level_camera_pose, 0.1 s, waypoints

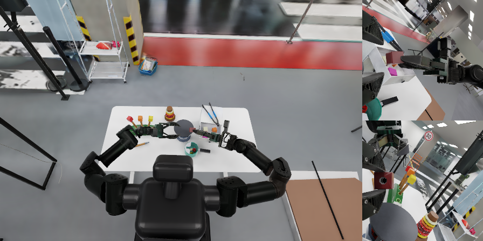R 117 1095 645, -88 19 44, 40 79 46, 30. L 16 1073 634, 95 25 17, -2 60 -80, 50. Camera 1339, 2 83 55, 100 -2 0
R529774411412519544540579546030 L504768409595525517498560420050

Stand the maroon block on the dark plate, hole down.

R527773411410511541534579551000 L505768409595526515496561421051
